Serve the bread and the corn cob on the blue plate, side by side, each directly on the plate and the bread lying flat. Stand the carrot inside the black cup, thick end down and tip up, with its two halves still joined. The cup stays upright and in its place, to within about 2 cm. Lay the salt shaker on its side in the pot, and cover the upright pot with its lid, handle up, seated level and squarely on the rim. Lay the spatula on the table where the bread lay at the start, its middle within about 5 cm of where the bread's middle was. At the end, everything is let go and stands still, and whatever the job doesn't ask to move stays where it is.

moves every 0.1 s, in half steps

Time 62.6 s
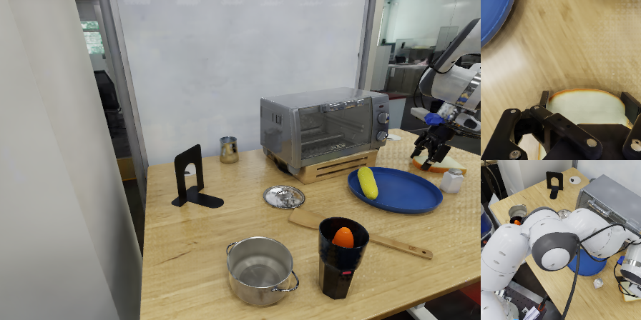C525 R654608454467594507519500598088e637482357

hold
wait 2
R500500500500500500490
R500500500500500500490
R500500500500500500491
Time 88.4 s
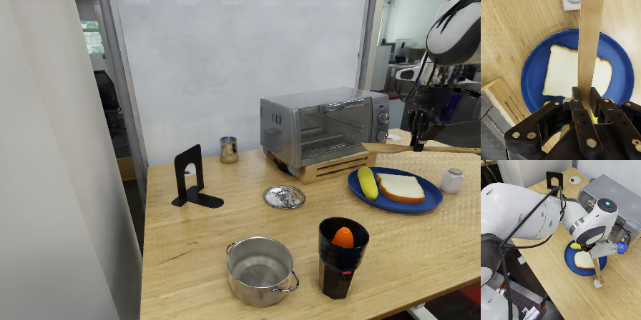C525 R621573414498600502491501400018e646448312

R573512565497486497490
R574514567496486495490
R574516567494486496490
R572516567494486496490
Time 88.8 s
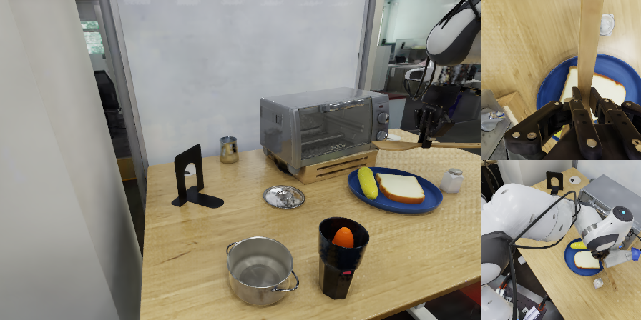C525 R631574421498600502497502400017e644450317

R573518569495486497490
R573522571497486497490
R573524569497486497490
R572528567497486497490
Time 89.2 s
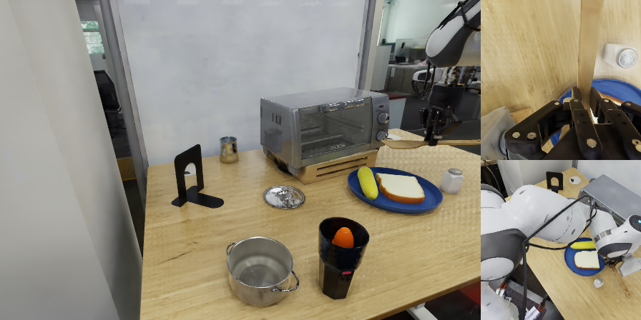C525 R642576430498600502505502400017e642453325

R572530567495486497490
R569532566495486497490
R567540567495486497490
R564546568497484497490
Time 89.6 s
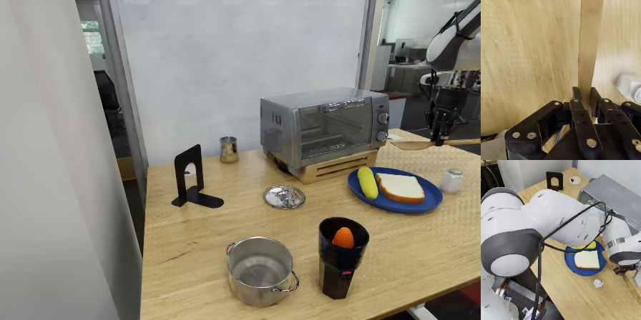C525 R654581440499600501513502401017e641459334

R559550565495484497490
R548554558495486497490
R539554550496488499490
R528552541497490499490
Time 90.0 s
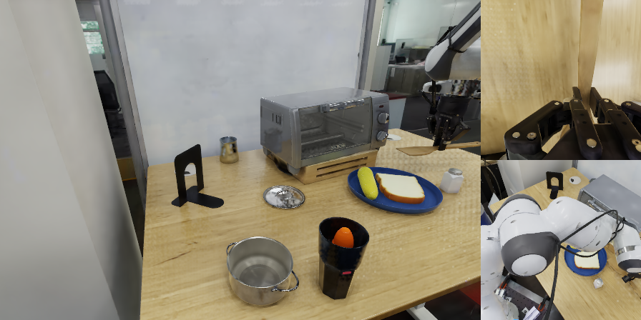C525 R663588446500600501520501402017e642465343

R522544535497492499490
R516536531497494499490
R509524527
R505520523500496500490
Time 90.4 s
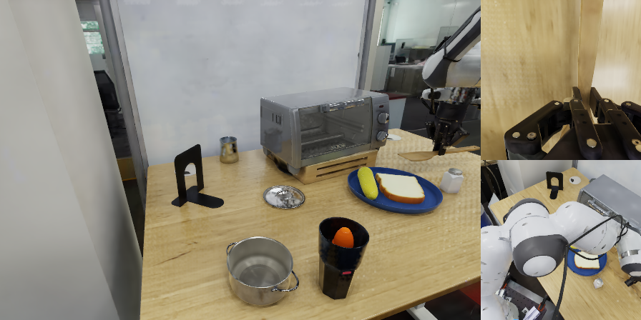C525 R666593449500600500523500403017e642469347

R504520520
R504520518
R505522517500498500490
R506522519
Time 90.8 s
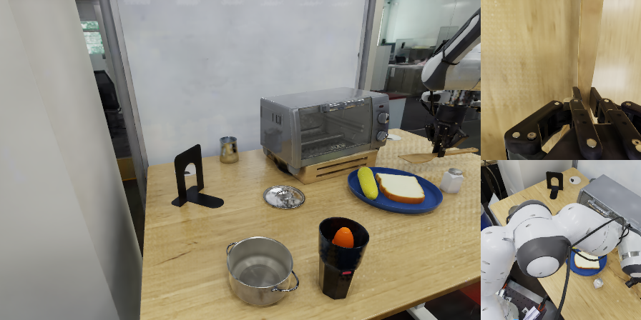C525 R666595449500600499525499403017e642471349

R506520519500496500490
R504516518
R501512516
R500510515
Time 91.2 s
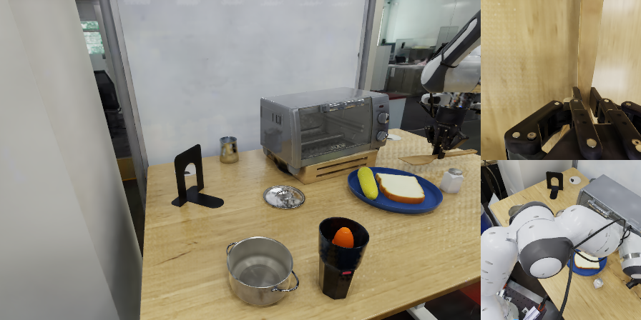C525 R667597450500600499526499404017e643472350

R499506515
R499506511
R499504509
R501504508
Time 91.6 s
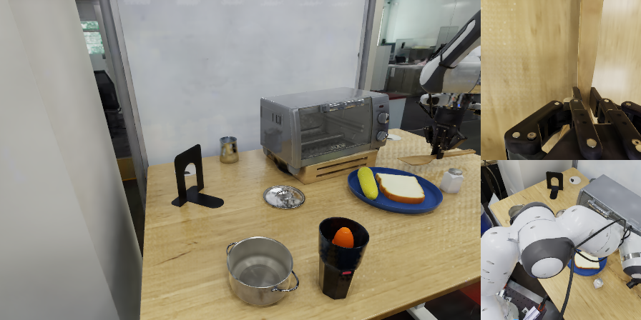C525 R667598451500600499527499404017e642473351

R500502506
R501502504
hold
hold
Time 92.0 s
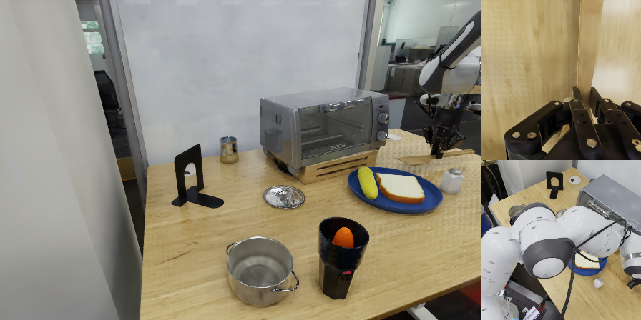C525 R667598452500600499527499404017e643474351

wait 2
R499508498
R498516501
R500526500
R501528502
R503528501
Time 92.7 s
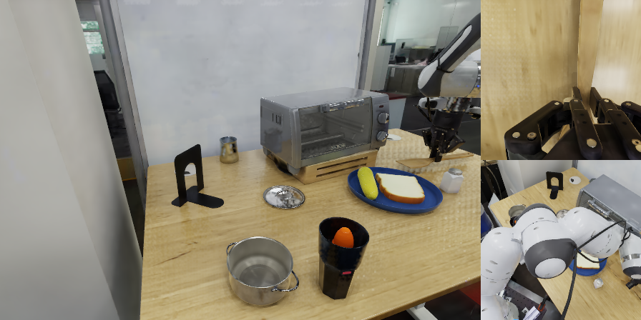C525 R667601451499600499526499403017e642475352

R501524504
R501518504
R501516504
R501516504
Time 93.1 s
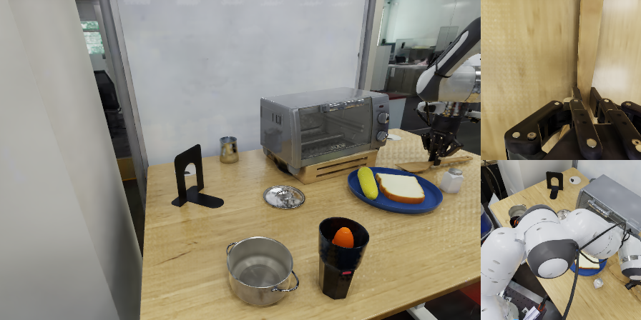C525 R666604451500600499526499403017e642476354

R503514503
R503510503
R503506503
R501502504
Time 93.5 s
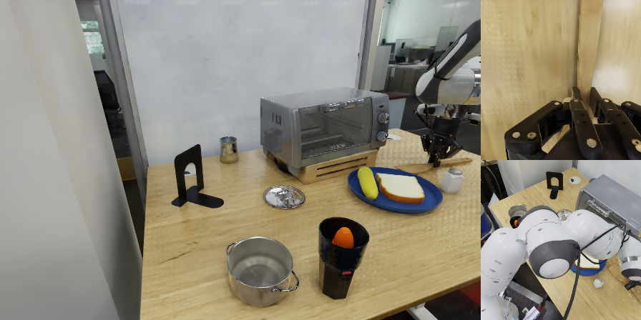C525 R667606451500600499526499403017e642477354

R501500504
hold
hold
hold
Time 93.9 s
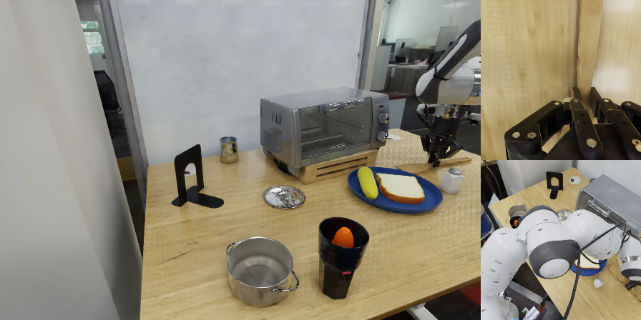C525 R667606452500600499526499404017e642477354

hold
hold
R500502500500500500523
R500502500500500500523
R500500500500500500523
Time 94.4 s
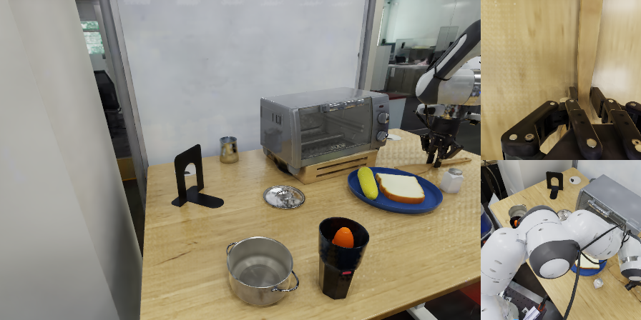C525 R667606452500600499526499404030e642477354

R500500500500500500515
R500500500500500500506
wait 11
R500496500
R500492500
R500482500
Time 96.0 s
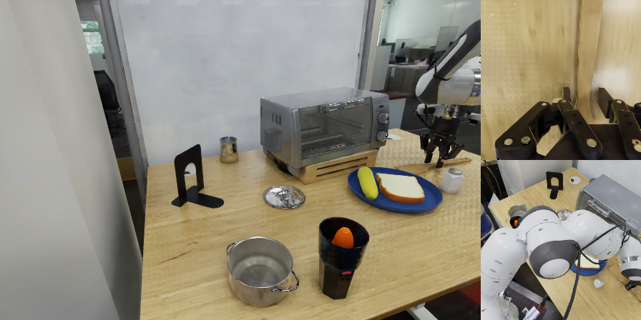C525 R667606452500600499526500404041e642477354

R499474498
R499456496
R500440494
R499424484497502505500
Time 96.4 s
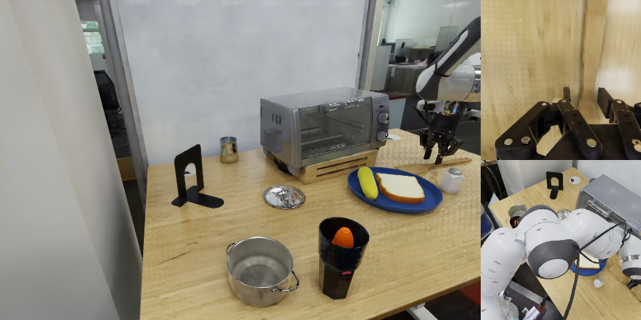C525 R666602454499600502526502404041e643476353

R499416471494504508500
R495416451491506518518
R491420433489508525518
R485434413490510535516
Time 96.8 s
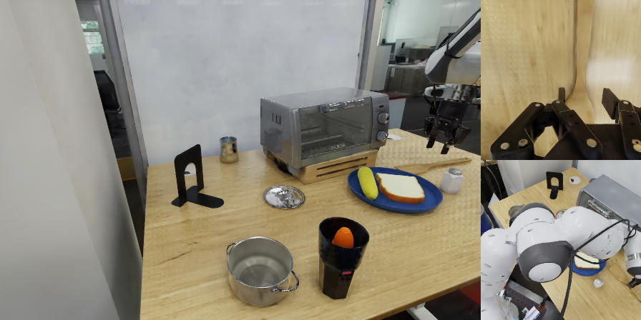C525 R666591452491600500523502403055e646471349

R475446397489510544507
R469458384490510547500
R465466377489510550500
R460472374489512550500
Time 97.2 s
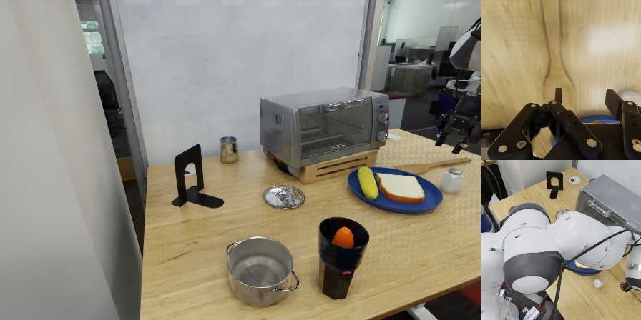C525 R664587439469595497517503401059e651464343

R459474377490510547500
R465478404492508534500
R467480410493506532500
R465482417493506530500
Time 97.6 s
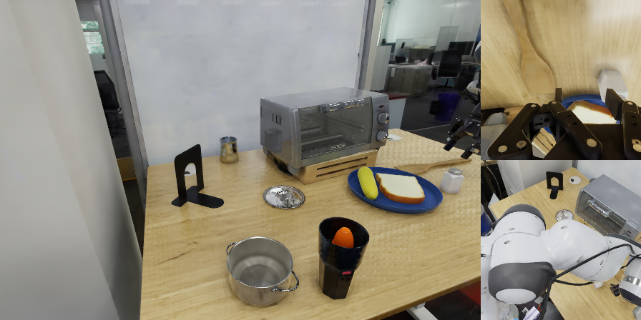C525 R661586428452588497512502401059e655461338

R466484421493506530500
R474486433493504523500
R477486440494504521500
R478486444495502518500
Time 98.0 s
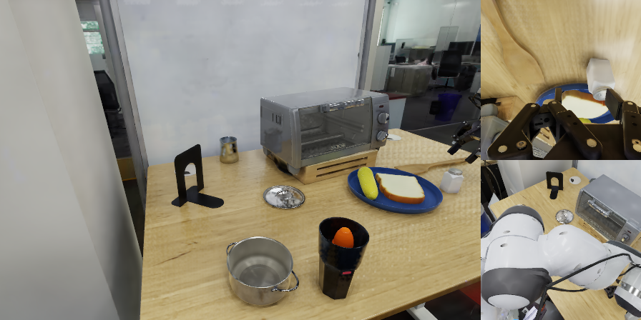C525 R659586422443582496509502400059e657460336

R477486448495502518500
R480486450495502516500
R482486455496502514500
R482486455496502514500
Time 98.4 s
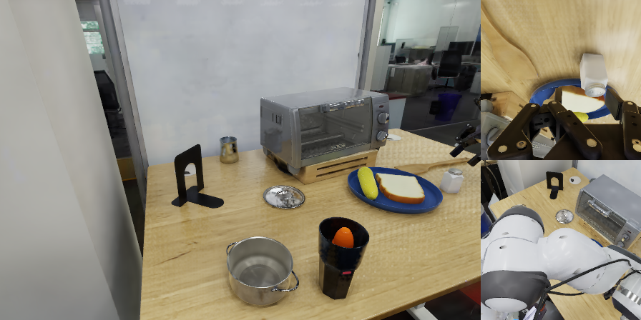C525 R658586418438579496508501400059e658459336

R480484456496502514500
R481484460495502512500
R484484463495502510500
R485486467497500509500
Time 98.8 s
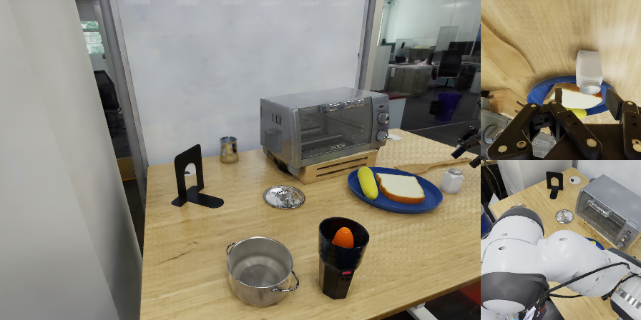C525 R657586416436577497506501400059e659459335

R486486469496500508500
R486486471496500508500
R485486473496500506500
R486486475497500505500
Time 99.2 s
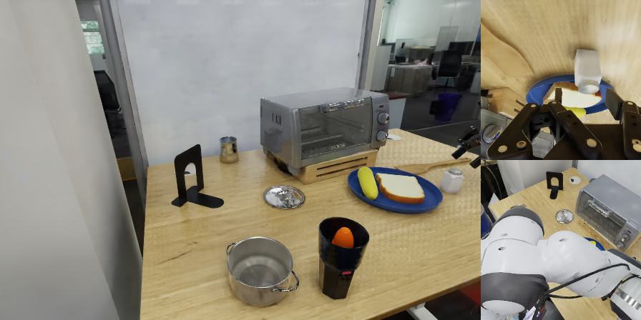C525 R657586416435576496506501400059e659459335

R486486475497500505500
R489486478
R493490483
R497494490
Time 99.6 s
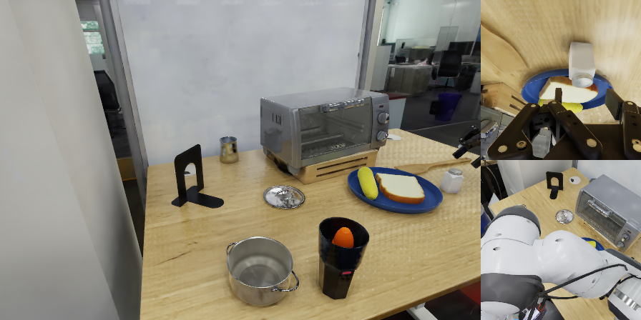C525 R655584413433574496507500400059e659458333

R501498496
hold
R503502501
R503504501
R503504501
R503504501
R503504501
R503504501
R503504501
R503504501
R503504501
R503504501
R503502501
R503502503
R503502503
hold
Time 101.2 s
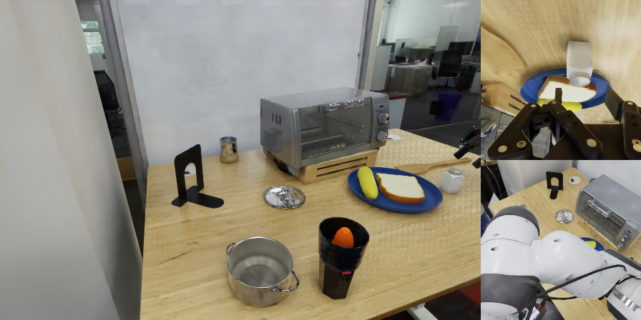C525 R655584412433574496506500400059e659457333

hold
hold
hold
hold
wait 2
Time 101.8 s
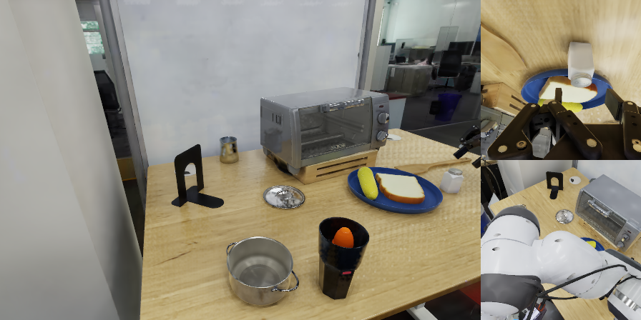C525 R656584413433574496506500400059e659458333

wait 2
R497508497
R495516497500504500500
R488536495
R482548497
R479550500
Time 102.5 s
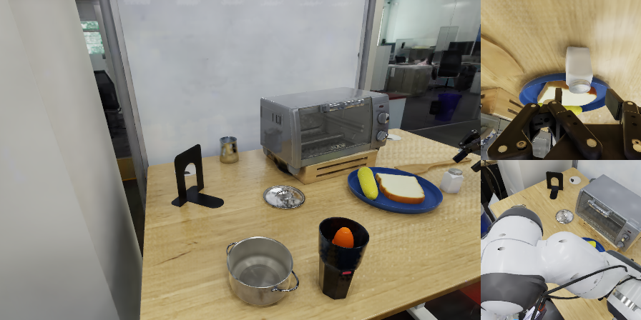C525 R655588412433574495505498400059e659459335

R477548501
R478542503
R480536502506502500500
R484530503506502500500
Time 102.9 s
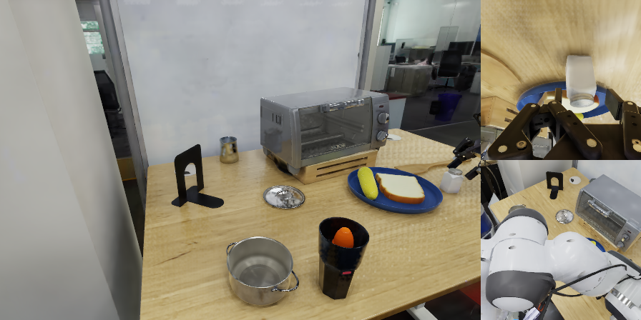C525 R653593412433574494505497400059e658461338

R486524502506502500500
R487524504508502499500
R487522504508502499500
R487524504508502499500
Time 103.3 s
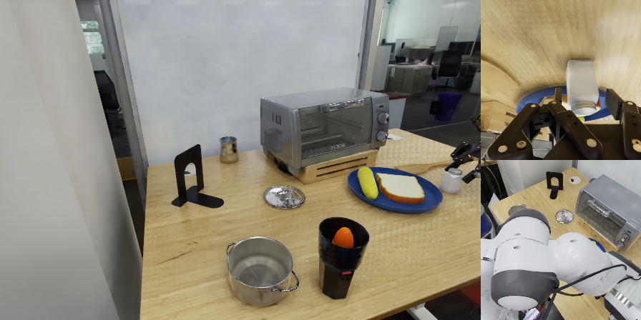C525 R652596412433574495504497400059e658462340

R488520502508502499500
R488518502508500498500e508498498
R490512501506500498500e509496495
R492508501506500500500
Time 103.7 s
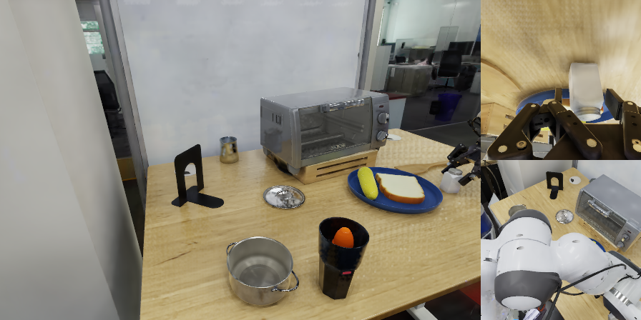C525 R650598412433574495505497400059e658463341

R499504496
R501504497
R501504496506502498460
R499500496504502499460
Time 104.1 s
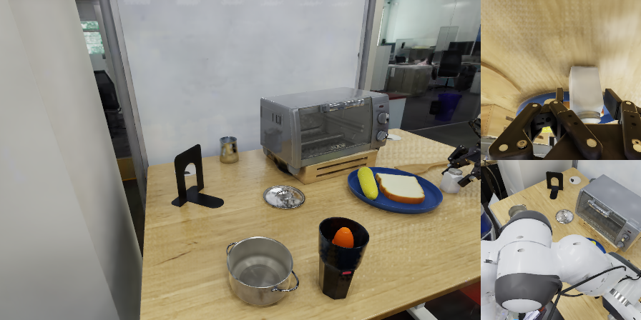C525 R651599412434575496504498400052e659463341

R495496497503500501460
R494492500503500501460
R496490501503502501463
R498492501503502501465
